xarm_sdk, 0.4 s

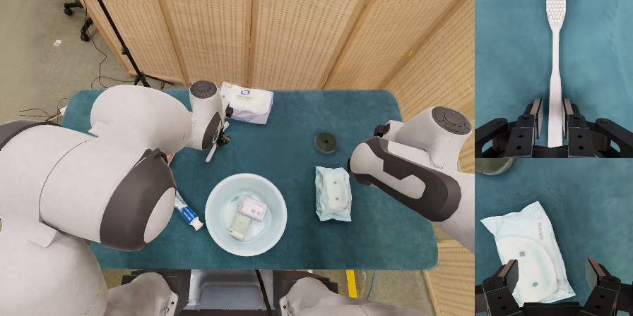R 373 -402 151, 0 0 -100, -31 -95 0, 65. L 531 76 20, 0 0 -100, -38 -93 0, 20. Camera 139 -24 858, 37 1 -93, 3 -100 0
right.set_servo_cartesian([373.4, -401.8, 151.1, -179.8, 0.3, -18.2])
right.set_gripper_position(647)
left.set_servo_cartesian([530.7, 76.0, 19.8, 180.0, -0.3, -22.1])
left.set_gripper_position(198)

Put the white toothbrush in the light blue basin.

right.set_servo_cartesian([373.4, -401.7, 151.4, -179.8, 0.3, -18.2])
left.set_servo_cartesian([526.7, 74.2, 27.3, 180.2, 0.3, -22.3])
left.set_gripper_position(0)
